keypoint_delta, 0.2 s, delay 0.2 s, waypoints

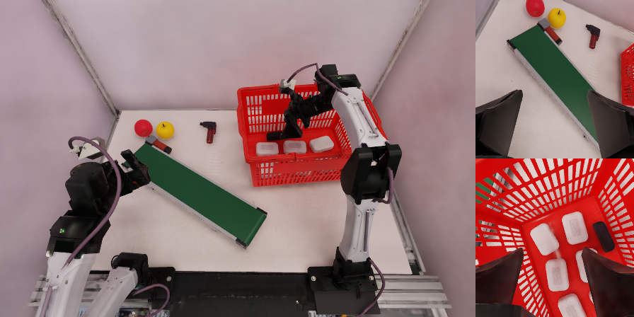R 143 657 575, -78 61 15, 27 11 96, 79. L -315 599 373, -13 37 92, 94 -26 24, 87. Camera 872, -2 83 56, 100 2 0

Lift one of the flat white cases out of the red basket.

R482550513542523450475504449
